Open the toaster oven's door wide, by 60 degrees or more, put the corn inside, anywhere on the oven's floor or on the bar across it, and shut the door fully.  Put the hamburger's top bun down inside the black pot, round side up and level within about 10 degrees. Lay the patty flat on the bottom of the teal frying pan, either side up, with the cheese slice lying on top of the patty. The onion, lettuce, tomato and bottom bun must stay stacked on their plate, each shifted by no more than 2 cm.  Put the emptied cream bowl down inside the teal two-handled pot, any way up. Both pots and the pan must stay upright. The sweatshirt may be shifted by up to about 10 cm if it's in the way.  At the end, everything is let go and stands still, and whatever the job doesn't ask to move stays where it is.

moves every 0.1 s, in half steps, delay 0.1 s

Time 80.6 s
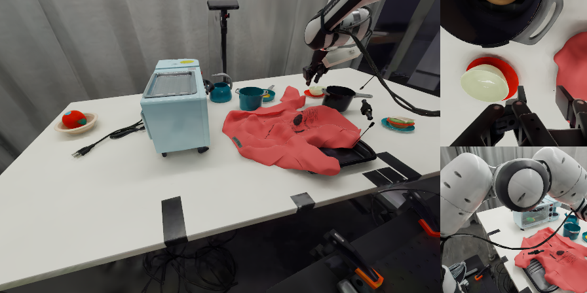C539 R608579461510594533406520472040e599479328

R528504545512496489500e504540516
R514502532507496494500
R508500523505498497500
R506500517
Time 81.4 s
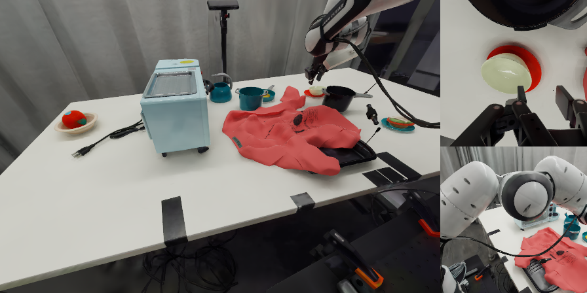C539 R612579467515592537408527471040e599484331

R501502506
hold
hold
hold
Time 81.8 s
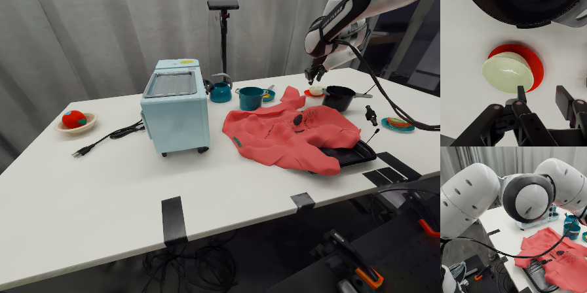C539 R613580468516591538408528471040e599486331

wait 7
R506524507501498498500
R510548516504498493500
R514566523504498493500
R514574530504498493500
R508562531
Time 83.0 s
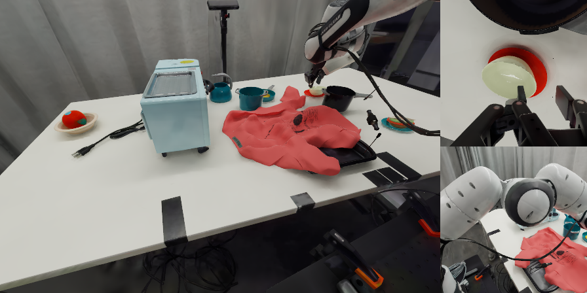C539 R614585469517591539409530470040e599489332

R506544532
R503526528
R504514524
R504510517
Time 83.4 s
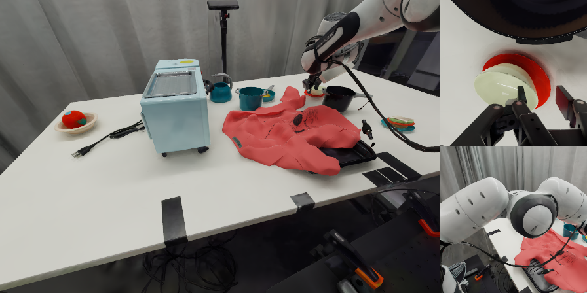C539 R615593472519590540410532469040e600498334

R505508513
R506508509
R505506505
R503504503
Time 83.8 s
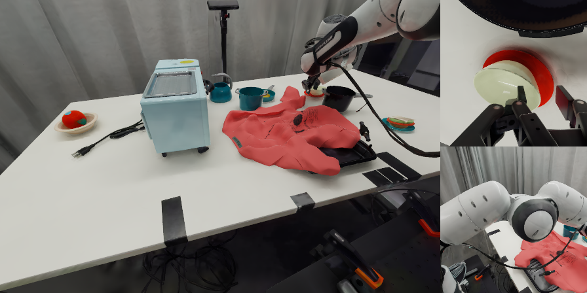C539 R615593473519589541410533470040e600500334

R503502503
R502502501498504500460
R504504499498504500460
R501504498498504500463
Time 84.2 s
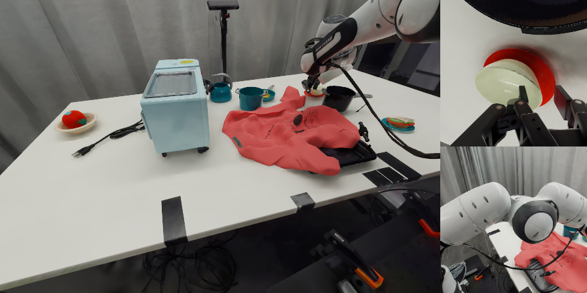C539 R615593474519589541410533470032e600501335

R501502498498502500473
R500500498498502500482
R500500500498500500492
hold
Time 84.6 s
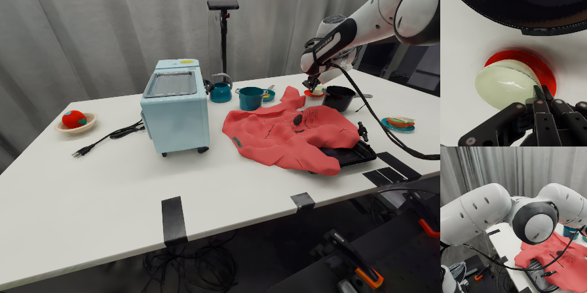C539 R616594474519590540410532471004e600502335

hold
hold
hold
hold
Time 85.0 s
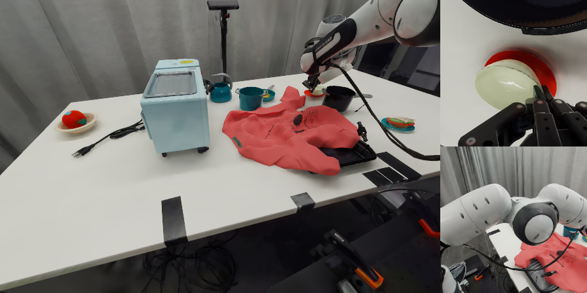C539 R616594474519590540410532471004e600502335

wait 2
R498478499
R498456499
R495428497
R492404492
R486376487
R481360480
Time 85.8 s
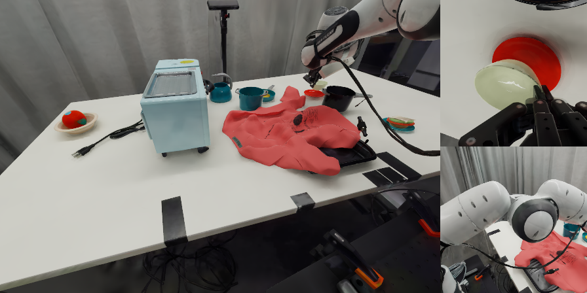C539 R616585476519589541410533472004e600499334

R474352471
R471348466
R477394465494498501496
R483440465494498501496
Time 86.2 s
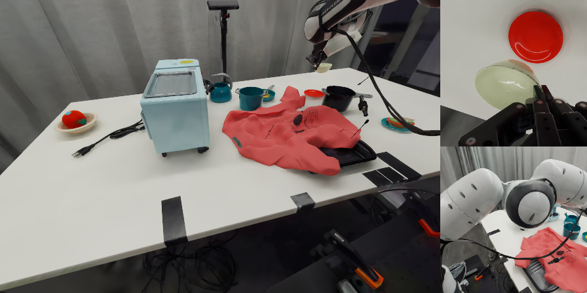C539 R614564477520589542410533473004e599489332

R488482468494498500496
R491504473496496499496
R492508477
R493502481
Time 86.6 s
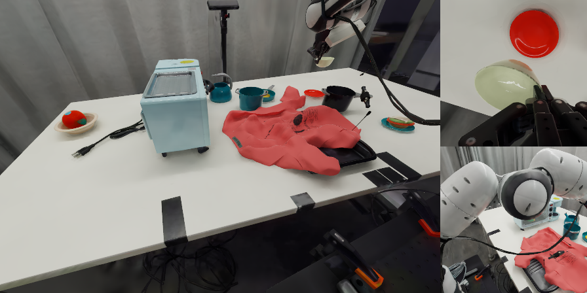C539 R613559475519589541409532472004e599484330

R494498485
R497500486
R501506487
R502512491
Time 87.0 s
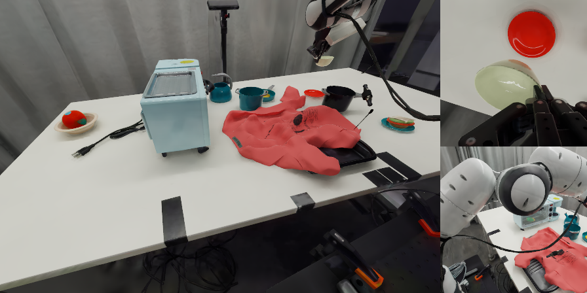C539 R612558473519589541410532471004e598481329

R503512495
R502508501
R501504504
R501500506
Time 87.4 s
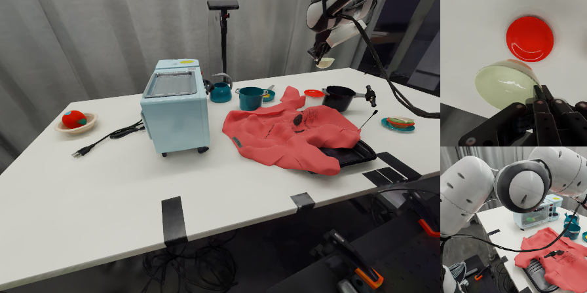C539 R612559472519590540410532470004e598480329

R501498506
R501498506
R501498506
R501498506
R501498506
R501500506
R501500504
R501502504
R500504502
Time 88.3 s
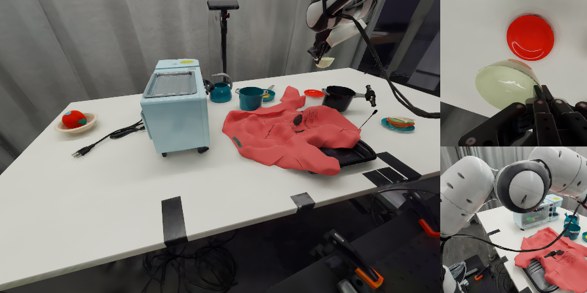C539 R612559472519590540410532470004e598480329

R502504501
R502504501
R502504501
hold
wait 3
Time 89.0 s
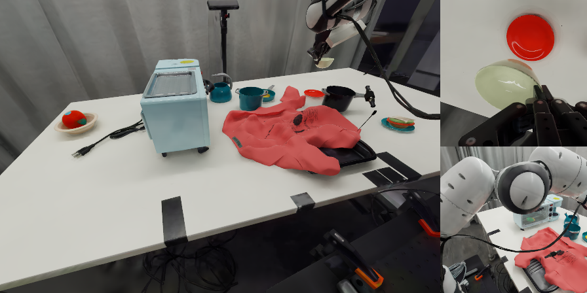C539 R612559473519589540410532470004e598481329

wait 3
R464506495496502507496e492504502
R367520478486504526496e474512502
R235532446469504551496e447520503
R257526451474504546496e449518502
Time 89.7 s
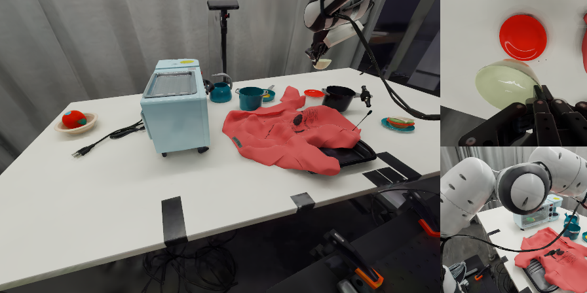C539 R605561471514592537408526470004e597481329

R181518421463502559496e434524500
R281510439473502542496e457520500
R227500403460500553496e451524500
R212488380454496555497e448526498
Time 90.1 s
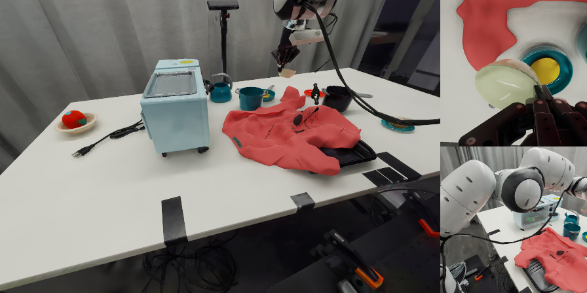C539 R563564461491597522405499467004e588484329

R276486403464496544497e460522498
R328482423473496533497e467518498
R409488459484500520497e484512500
R455494476489502513496
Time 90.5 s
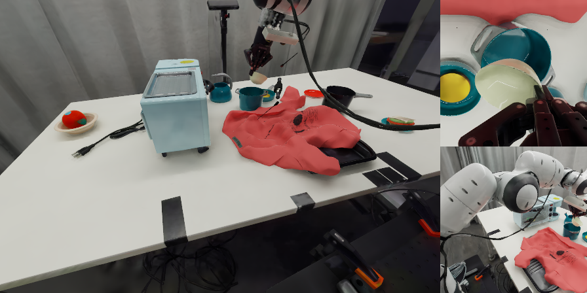C539 R530562447472596505409475466004e581486328

R481496488492504508497
R485496491494504508497
R487496491494504508497
R487494491494502508497
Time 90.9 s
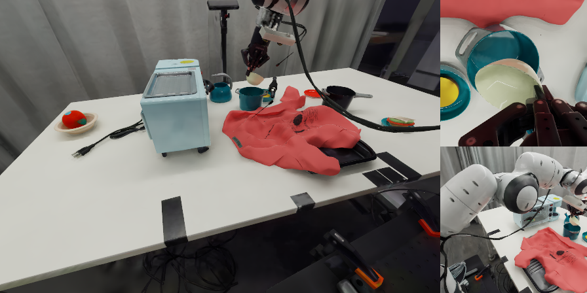C539 R528562446469595504410472467004e581487328

R490496492495502505497
R493496496
R493498498
R496500499
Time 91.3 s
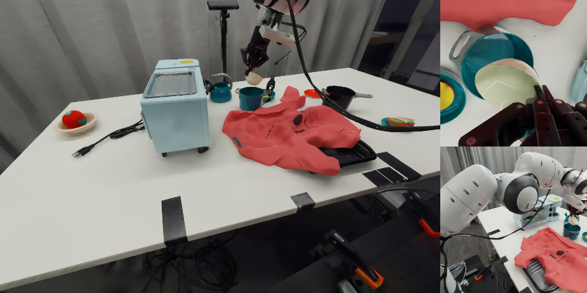C539 R527561445467594502410469468004e581487329

hold
hold
hold
hold
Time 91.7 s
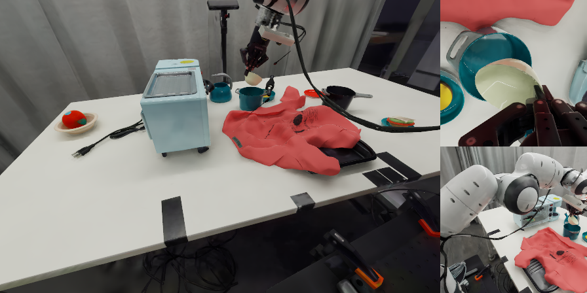C539 R526562445467594502410469469004e581488329

hold
R501526498
R501554498
R501580498
R500596500
R499598504
R499594504
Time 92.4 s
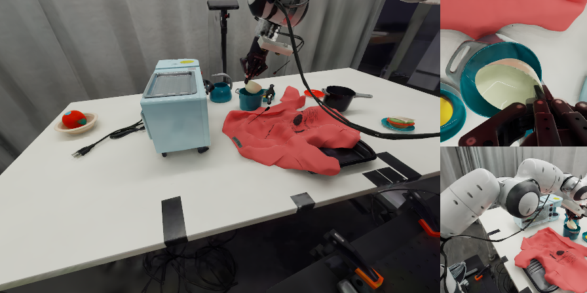C539 R526572444467594500410469470004e581491330

R500574506506498500496
R500558506506496500496
R498536507506496500496
R498524507506496500496
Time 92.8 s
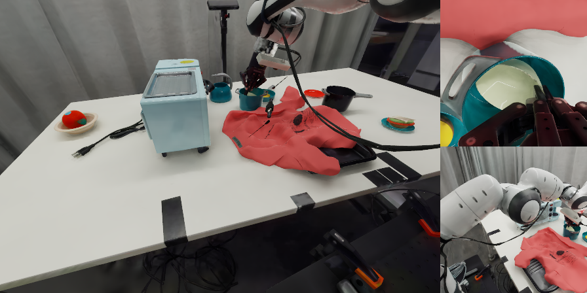C539 R527584443467595499410469471004e580496331

R496514509509496502496
R497510511509496502497
R498508509508496500497
R498506507506496500497
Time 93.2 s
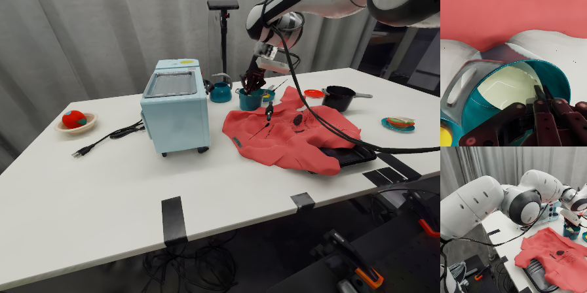C539 R526586444467594500410468471003e580497331

R498504507506496500497
R498504509506496500497
R498504509506496500497
R500504506506498500497
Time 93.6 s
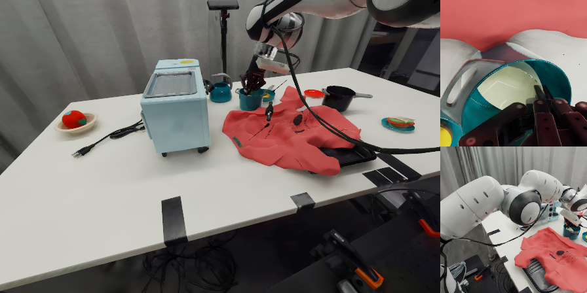C539 R526586444467594500410469470003e580498331

R499504502504498501515
R500502498502500500515
R501500496500500500513
R501498496
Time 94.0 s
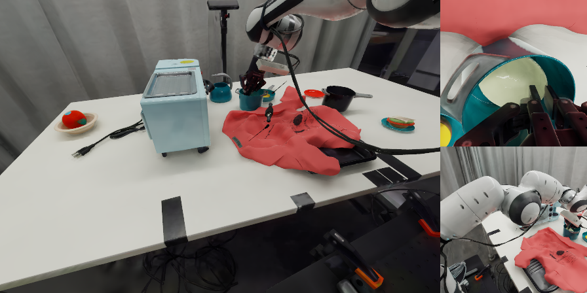C539 R526587445466594502410469468016e580498331

R505480495
R509464494
R511448493
R512438491
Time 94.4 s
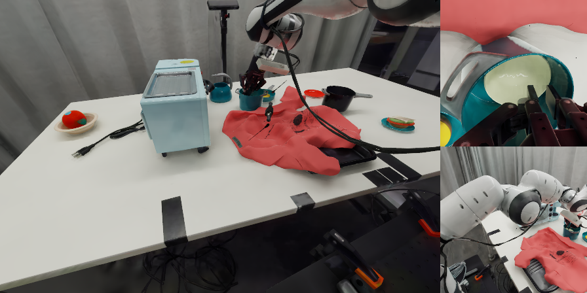C539 R526585445466594503410469468018e580496331

R513422484
R511412477
R512392466493500498540
R514378457493500498540
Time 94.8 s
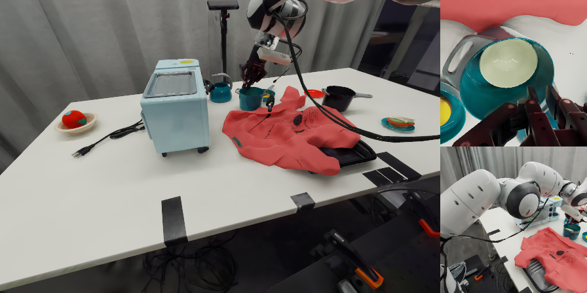C539 R526575446466594505411469467019e581490329

R518366450491502496540
R524362447491502496540
R525402452491504496540
R526444463491504496540
